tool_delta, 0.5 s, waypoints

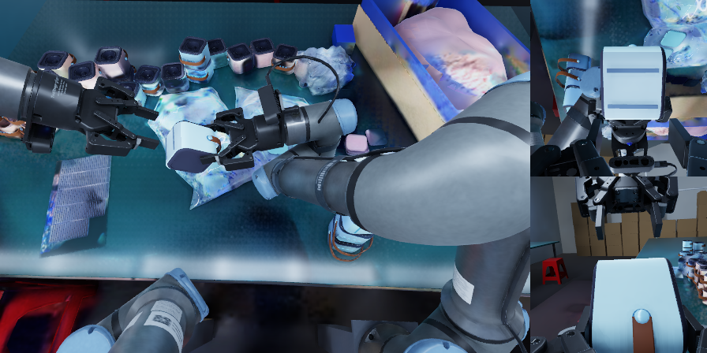R -135 464 305, -98 4 -21, -20 4 98, 71. L -205 393 292, 74 66 13, -18 1 98, 59. Camera 768, -1 89 45, 100 1 0

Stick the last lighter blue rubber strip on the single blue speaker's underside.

R500500500500500500483 L500501474500500500501
